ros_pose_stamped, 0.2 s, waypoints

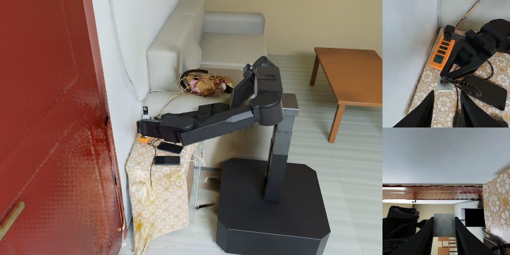R 630 -37 123, 56 83 0, 0 -1 -100, 28. L 616 10 182, 20 -74 -64, -97 -25 0, 35. Camera 162 1500 1239, 11 -82 -56, -99 -14 0
right_pose: {position: {x: 0.6297, y: -0.0371, z: 0.1229}, orientation: {x: -0.678, y: 0.207, z: -0.209, w: 0.674}}
right_gripper: {position: 0.0277}
left_pose: {position: {x: 0.6160, y: 0.0099, z: 0.1823}, orientation: {x: 0.717, y: -0.554, z: 0.337, w: 0.258}}
left_gripper: {position: 0.0345}

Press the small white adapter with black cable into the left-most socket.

right_pose: {position: {x: 0.6295, y: -0.0370, z: 0.1230}, orientation: {x: -0.677, y: 0.208, z: -0.209, w: 0.675}}
right_gripper: {position: 0.0139}
left_gripper: {position: 0.0354}
